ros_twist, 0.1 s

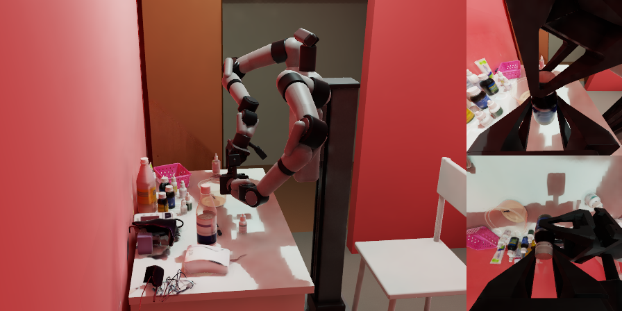R 281 104 187, 39 5 -92, -13 99 0, 27. L 276 104 141, 4 -99 -16, -100 -4 0, 39. Camera 425 1803 857, -9 -94 -34, -100 9 0

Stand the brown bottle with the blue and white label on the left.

right_twist: {linear: {x: 0.000, y: 0.000, z: 0.000}, angular: {x: 0.00, y: 0.00, z: 0.00}}
right_gripper: {position: 0.016}
left_twist: {linear: {x: 0.000, y: 0.000, z: 0.000}, angular: {x: 0.00, y: 0.00, z: 0.00}}
left_gripper: {position: 0.022}
